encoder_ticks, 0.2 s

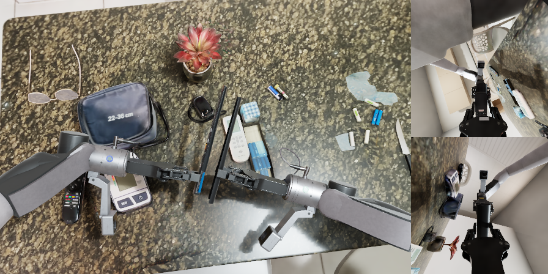R joints 55 68 -104 -107 -60 0 -48, 327 -43 186, 29 95 12, -37 0 93, 38. L joints -76 52 110 -90 70 -33 55, 321 23 188, -20 -97 -10, 36 2 -93, 38. Camera 182 3 986, 27 -1 -96, -5 -100 0
2672,2827,865,826,1367,2045,1496,38,1188,2645,3298,1025,2844,1674,2679,38

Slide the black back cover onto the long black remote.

2673,2809,871,821,1373,2050,1512,34,1188,2645,3298,1025,2844,1674,2679,0
